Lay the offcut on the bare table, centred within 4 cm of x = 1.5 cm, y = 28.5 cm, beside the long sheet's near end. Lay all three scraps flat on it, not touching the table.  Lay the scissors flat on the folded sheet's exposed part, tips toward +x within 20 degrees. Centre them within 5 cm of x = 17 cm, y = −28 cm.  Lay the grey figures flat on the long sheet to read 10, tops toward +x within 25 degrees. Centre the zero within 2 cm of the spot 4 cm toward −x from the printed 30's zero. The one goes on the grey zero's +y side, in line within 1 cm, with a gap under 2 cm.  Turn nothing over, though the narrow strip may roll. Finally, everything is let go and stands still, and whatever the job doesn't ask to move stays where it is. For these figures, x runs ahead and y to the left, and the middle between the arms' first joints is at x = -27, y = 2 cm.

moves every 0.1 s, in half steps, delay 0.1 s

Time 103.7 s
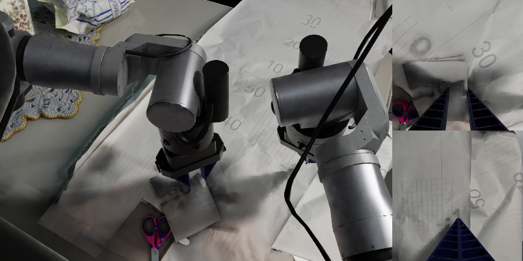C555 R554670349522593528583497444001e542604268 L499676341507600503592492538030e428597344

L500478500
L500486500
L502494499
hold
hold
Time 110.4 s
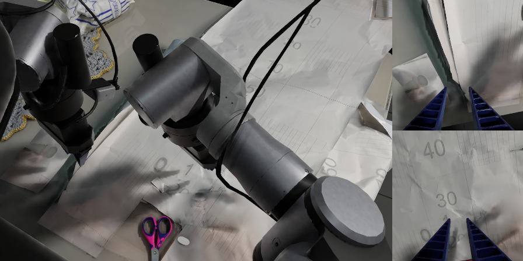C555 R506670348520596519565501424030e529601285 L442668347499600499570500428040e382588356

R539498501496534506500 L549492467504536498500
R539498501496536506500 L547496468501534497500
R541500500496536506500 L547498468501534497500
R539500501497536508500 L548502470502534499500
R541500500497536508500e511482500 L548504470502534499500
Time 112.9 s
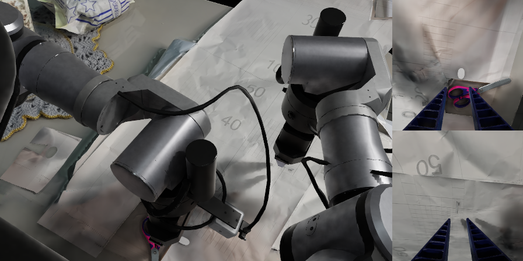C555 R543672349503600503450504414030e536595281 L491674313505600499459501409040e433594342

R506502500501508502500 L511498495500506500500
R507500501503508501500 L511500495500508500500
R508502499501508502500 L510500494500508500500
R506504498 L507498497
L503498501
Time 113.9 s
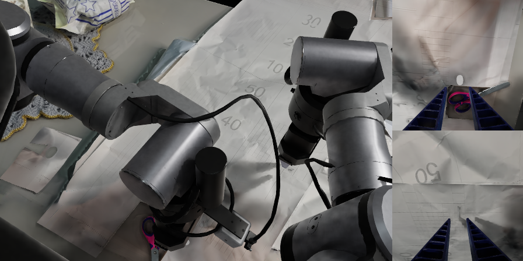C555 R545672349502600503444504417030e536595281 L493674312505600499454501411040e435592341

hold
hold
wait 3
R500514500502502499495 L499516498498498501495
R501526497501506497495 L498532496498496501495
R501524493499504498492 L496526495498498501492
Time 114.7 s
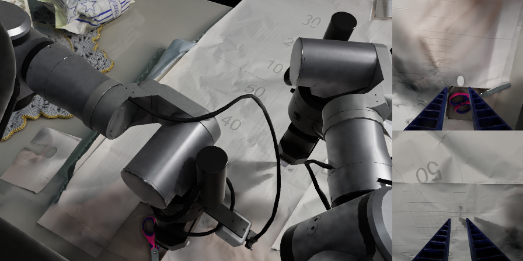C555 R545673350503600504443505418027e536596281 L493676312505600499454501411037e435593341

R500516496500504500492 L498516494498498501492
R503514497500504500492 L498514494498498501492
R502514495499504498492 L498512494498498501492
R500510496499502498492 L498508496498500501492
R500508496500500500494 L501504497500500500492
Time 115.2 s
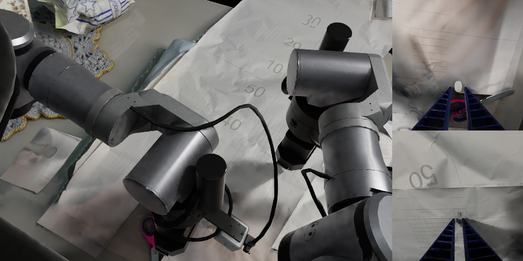C555 R545677349503600505440506420011e536598280 L493679312505600498456500410022e435595340

R501506497500500500495 L500506496500500500492
R500504496500500500495 L498504494498500501492
R502502495498500501495 L497504493498500501493
R502504495 L496504491e503492501
R503504497 L497506493e503490501
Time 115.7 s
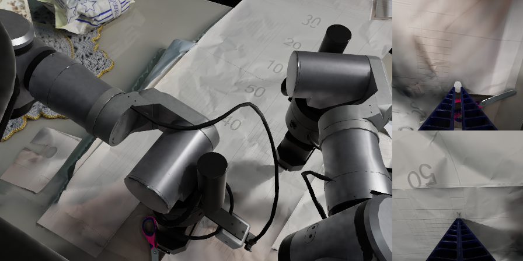C555 R545677349503600505441506420003e536598280 L493679312505600498457500410012e435595340

R501502497 L495504493
R501500497499500498506 L495502493
R501484497 L495484493
R501466497 L496468495
R501472502 L503474501
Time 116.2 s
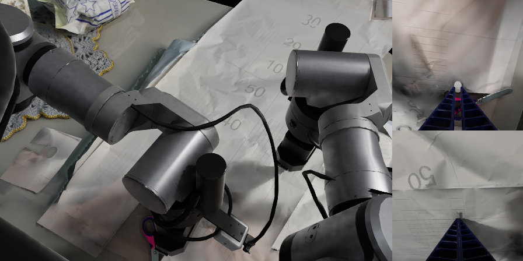C555 R545675348504600503440505420003e537598280 L492677311504600497456499410012e436593340

R498486505 L502490499
R498496501
hold
hold
hold
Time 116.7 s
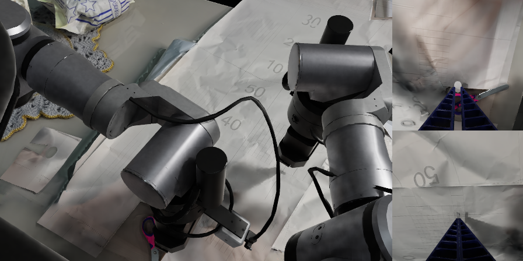C555 R545673349504600504441506420003e538597279 L492675311505600497456500410012e434591342

hold
R478494494501500502490 L480490510
R455490486 L461480520
R446492483499496503498 L450482527
R446496483 L449490523
R448498482 L448496526499502503500
R447500481501496502498 L450496525
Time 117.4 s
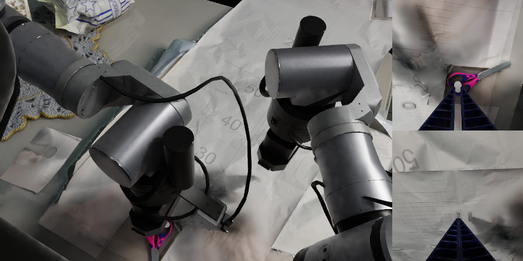C555 R533671345502600504441504420003e539600275 L481672318504600497456500410012e425589349

R449502480 L448498526
R449502480 L447500524
R447502481498498501498 L448502526
R446500483e501500497 L450504525500502500500
R446502483499496503498e504496498 L448504526e445506514
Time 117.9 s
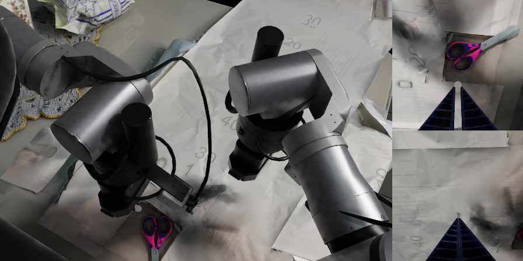C555 R521671340501600504441503419003e539603273 L470671325504600497456499410012e413587354

R448500484 L447502524e444508512
R448500482 L448502526501502502500
R447502481499498503498 L450502525
R447506481 L450502525
R447508481 L448502526
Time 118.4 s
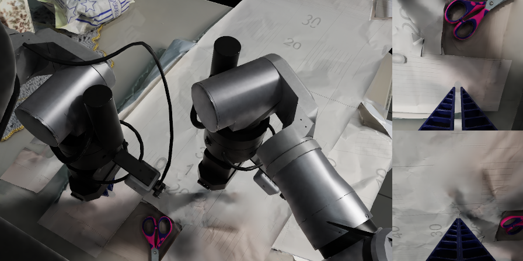C555 R508671336499600503442502418003e539604273 L457671332503600498455500411012e399586357

R445514481501496502498e496500506 L448502526
R448518482e496498506 L448502526
R465520488500496500498 L448504526
R474520493 L448504526
R485520495499498503498 L448504526501502502500
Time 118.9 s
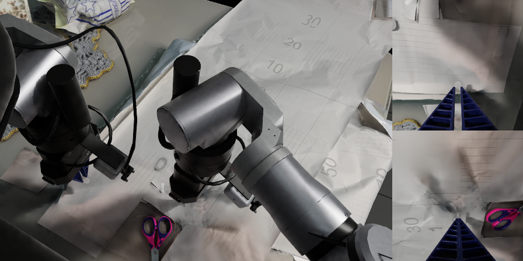C555 R496675332498600503444501417003e537605273 L443671339503600498455500411012e385583357

R490518496 L448504526
R495516498 L450506525e447496487
R495512498 L450508525e446498485
R497508499e503492503 L471506514
R498504501e504488505 L475510512
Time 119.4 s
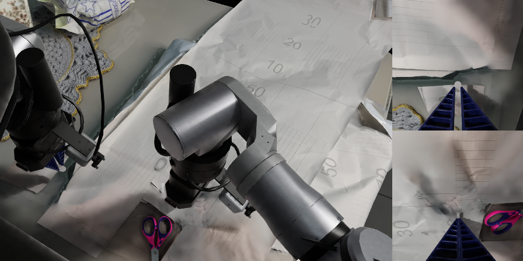C555 R494678331496600503444500417003e536607273 L431672346502600499454500411012e372580355

L474514515
L467516515
L481510508
L487512505
L490516506
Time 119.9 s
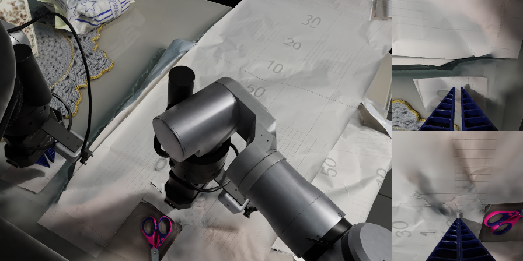C555 R494678331496600503444500417003e537606274 L426675349503600499454500411012e367579353

L487518505
L491514504
L493512503
L493512503
L491512504
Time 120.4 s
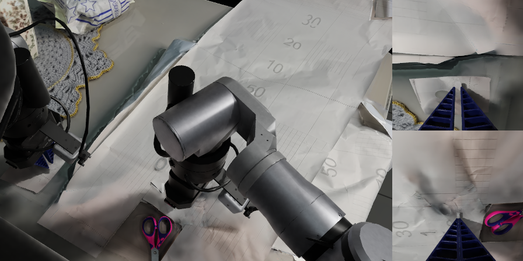C555 R494678331496600503444500417003e537606274 L424678350502600499454500411012e366580352

L491512504
L494508502
L498504501
hold
hold
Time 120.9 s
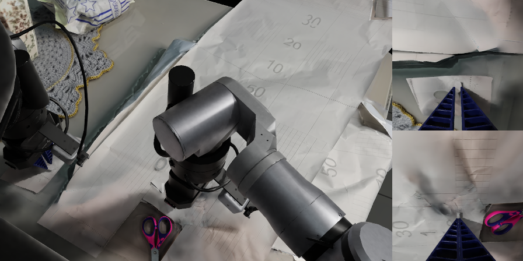C555 R494678331496600503444500417003e537605274 L423679350502600499454500411012e365580352

R500494500500500500514 L498496501501502502535
R500488500500500500510 L498490501501502502535
R521466489500500500507 L527464493500504500524
R540448477 L553444492500506500505
R550458475 L566454493501510497500
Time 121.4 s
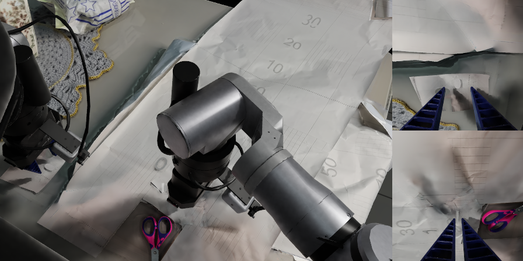C555 R499673329496600502444499417013e540603271 L427673349501600498452499412046e369580354

R544478476 L560474493502508499500
R546492470 L556488490500508500500
R547496472 L559492491500508500500
R547498472 L558498494500508500500
R547498472 L558500494500506500500
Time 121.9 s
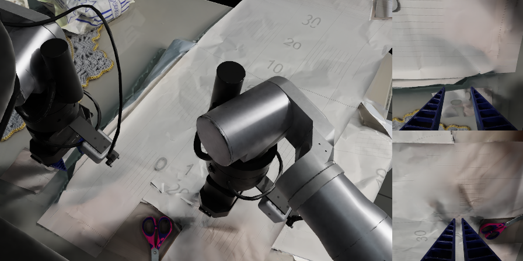C555 R511669323496600502444500417013e548599262 L442669346501600499445499416046e382582357

R547500472 L555504493500506500500
R546500470 L557506492502508499500e556526499
R546502470 L557508492503508501500e557526496
R547502472 L556508490500508500500
R536502477 L555508493500508500500
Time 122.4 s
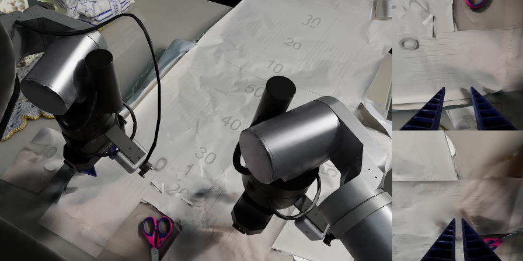C555 R523669316496600503444500417013e553595252 L457671344501600499440500420046e397587357

R527500482 L556508494501506502500
R519500488 L557508492501508502500
R517500489 L555508493500508500500
R508502493 L531506496
R505502496 L529504497500502500500
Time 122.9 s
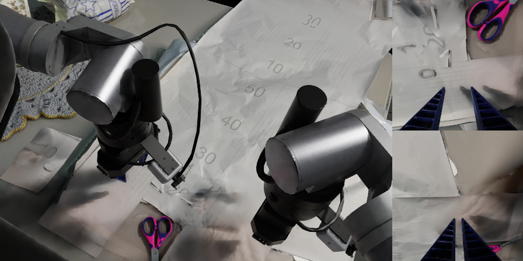C555 R529669313496600502444500417013e555593247 L470672342501600499435500424046e410589355

R503502497 L533504495501504502500
R505500496 L536504494
R503500497 L519504499500502500500
L514504498500502500500
L516504498500504500500
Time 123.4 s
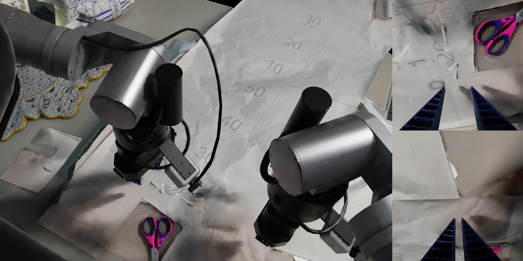C555 R529669312496600503444500417013e555593247 L476673341500600499433499426046e416590353

L518502497
L514502498
L513502499
L512502497500502500500
L512502497
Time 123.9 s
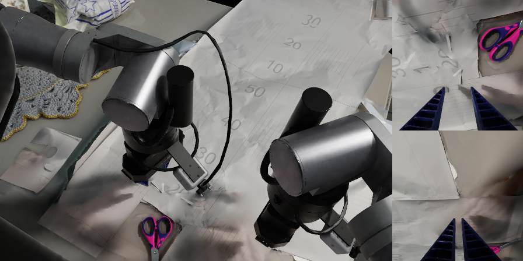C555 R529669312496600502444500417013e555593246 L479674340500600499432499427046e419590351

L512502497
L508502499
hold
hold
hold
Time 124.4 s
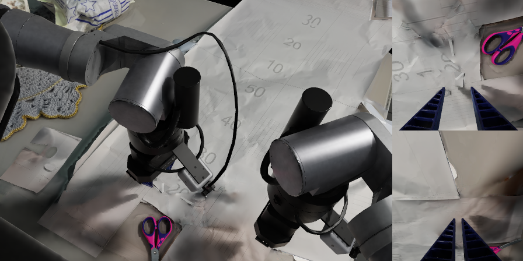C555 R529669312496600502444500417013e555593246 L481674340500600499432499427046e421591350

L497516499502504499495
L495530498503504501495
L494526496501502502492
L497516497500502500492
L496514500500502500492
L495512498500500500492
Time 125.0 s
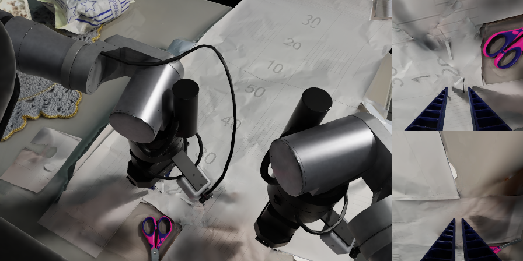C555 R529669312496600502444500417013e555593246 L480679340500600500430500429034e421592350

L498508501500500500492
L500504500500500500492
L497504499500500500492
L497504497501500502492
L497504497499500503492
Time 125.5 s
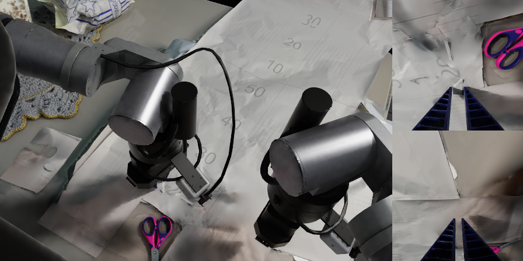C555 R529669312496600502444500417013e555593246 L481679340501600501430501429020e421593350

L497504497498500501495
L497504497
L497502497
L495502498
L497484497501500502507
L497466497
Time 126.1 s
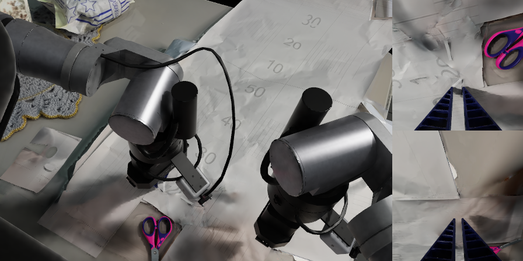C555 R529669312496600502444500417013e555593246 L479679339499600500430499429018e421593350

L505470502
L506486504
L503496503
L503496503
L503496503
L503496503
L502496504
hold
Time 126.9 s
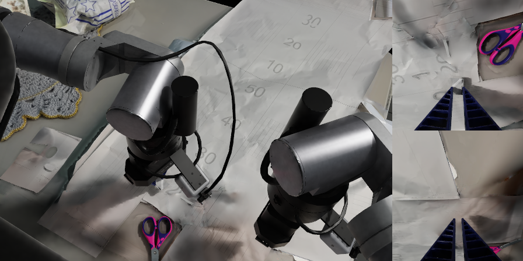C555 R529669312496600502444500417013e555593246 L480676339499600501430500429018e420591350

hold
hold
hold
R476500499499510498531 L477490503
R451500496497522497531 L457482507
R435502494497524497520 L445486507
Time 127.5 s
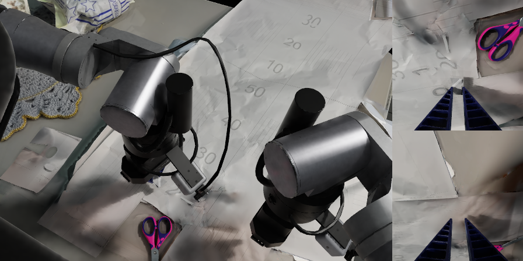C555 R527669312497600502439500421032e554594247 L477674341500600501430501429018e418590352

R438504497496524495500 L445492503497500499500
R438506497496522495500 L443496504
R439506499497524497500 L443496504
R440508496497524497500 L443498504
R440508496496524495500 L445500503
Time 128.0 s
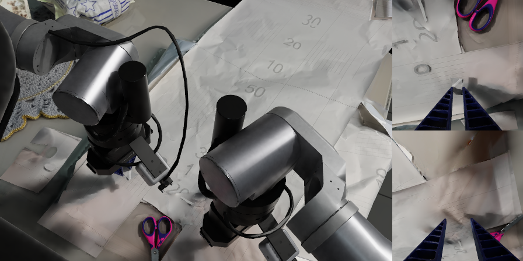C555 R511671311500600498421499438044e550600255 L463672343500600501430501429018e404588356

R440506496496524495500e478506546 L445502503
R441506498497524497500e480500547 L443502504498498501500e442504502
R441508498495524498500 L441502504e439504499
R440508496495524498500 L443502504
R443508497494524496500 L444502506
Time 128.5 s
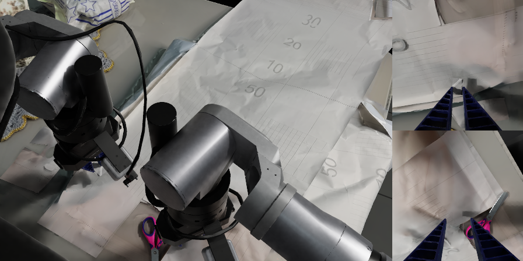C555 R496673309502600494409499459044e544604265 L449671345500600500431500428018e389586357

R443508497494524496500e471494551 L444502506
R454506499495526498500e481482544 L444502506
R470504501497524497500 L445502503497500499500
R478504500495526498500 L445502503
R481504501495526498500 L443502504
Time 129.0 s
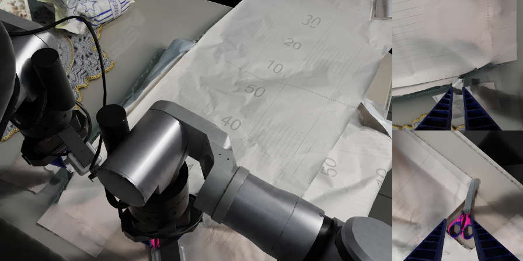C555 R484675309501599488402499482044e537605274 L435671347500600500431500428018e375582355

R487502501495526498500e490494517 L444504506
R489502500496526500500e495492513 L444504506
R497500503497516499500 L443506504
L443510504
L464508502
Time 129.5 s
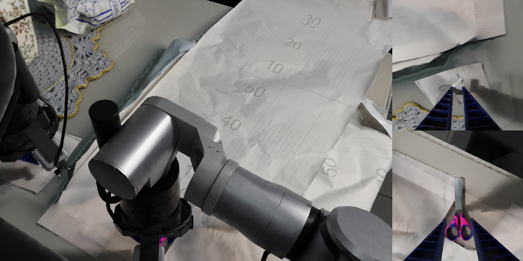C555 R481675308499599484400499501044e535605277 L419672349501600500431500428018e362577351

L470510499
L470514499497500499500
Re505486507 L464516502
Re505484507 L478510500
R504502500 L487512499
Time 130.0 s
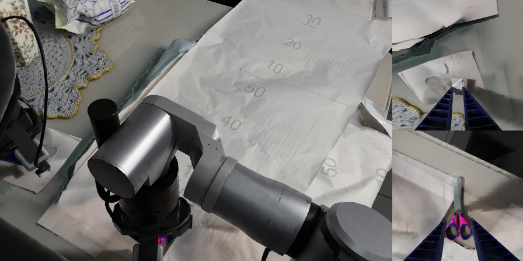C555 R481675309499599485400500501044e535604278 L413675350501600499431500427018e356575348

L489516500
L487516499
L489514500
L489512500
L489512500
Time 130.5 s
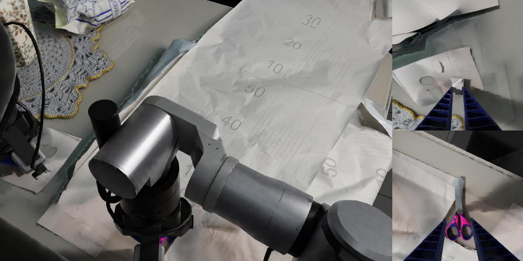C555 R481675308499599485400499501044e535603278 L411678350501600499431500428018e355575347

L489512500
L491512499
L496508500
Re502490506 L497504499
Re502490504
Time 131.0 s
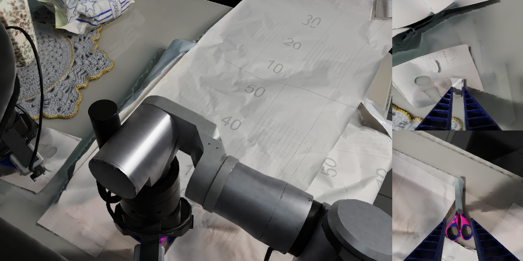C555 R481675308499599484400499501044e535603278 L410679350501600499431500427018e355575347

hold
hold
hold
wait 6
R498514501500500500495 L500494500500498500514
R498528501500500500495 L500486500500498500509
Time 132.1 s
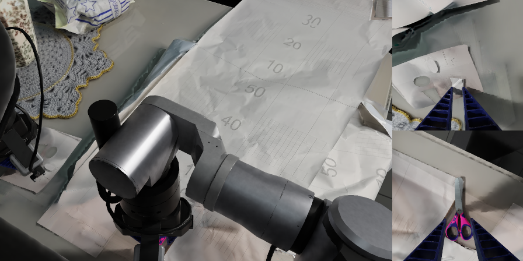C555 R481676309499599485400500501042e535602278 L409679350501600498431499427022e354575347

R497528497499500498492 L501486502
R497520497499500498492 L501490502
R497510497500500500492 L500492500
R499506498498500501492 L501492502
R499504498498500501492 L501492502
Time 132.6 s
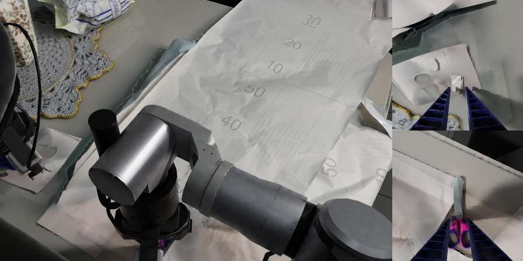C555 R481680309500599485400500501030e534604278 L409677350501600498432499427028e354574346

R497504499500500500492e495514493 L501492502
R497502499500500500492e497514493 L501494502
R499502498500500500492 L503494501
R499502498500500500495 L501492502
R499502498500500500495 L501492502
